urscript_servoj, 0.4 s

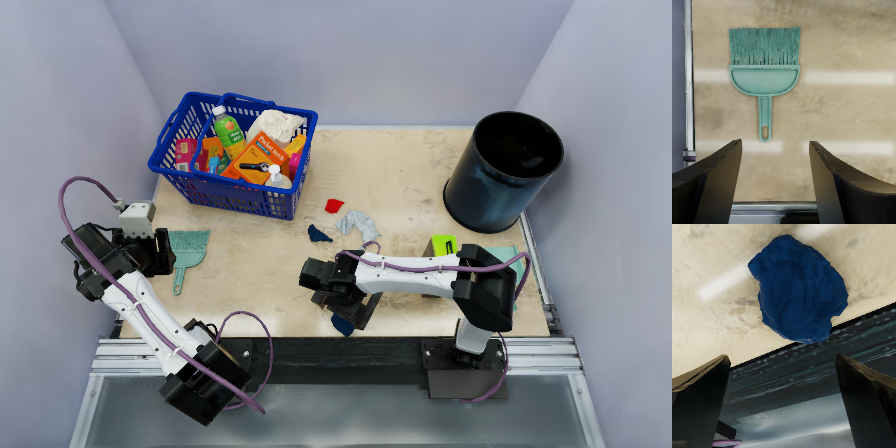R joints 72 99 67 -57 10 101, 91 -8 70, 14 -4 -99, -49 -87 -3, 88. L joints 48 49 49 -55 31 37, 187 406 192, 71 1 -71, 1 -100 0, 55. Camera -163 9 978, 48 -1 -88, 0 -100 1
servoj([1.2491, 1.7331, 1.1675, -0.9981, 0.1661, 1.7647]) # right
rq_move(2) # right
servoj([0.8300, 0.8572, 0.8619, -0.9660, 0.5465, 0.6408]) # left
rq_move(97) # left

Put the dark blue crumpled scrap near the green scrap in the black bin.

servoj([1.2688, 1.7530, 1.1255, -0.9783, 0.1843, 1.7950]) # right
rq_move(0) # right
